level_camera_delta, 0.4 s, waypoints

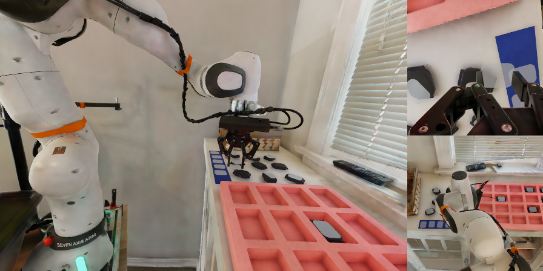R 128 232 516, 2 100 2, -97 2 23, 42. Camera 286, 2 26 97, 100 -7 0

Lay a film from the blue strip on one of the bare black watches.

R524503515498514503460
